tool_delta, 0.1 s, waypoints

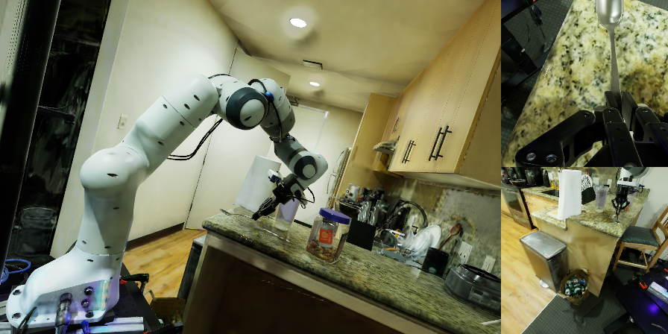R 104 272 1049, -53 85 2, -3 -4 100, 12. Camera 330, 3 8 100, 96 -29 0

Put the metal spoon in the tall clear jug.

R526528414501470487488
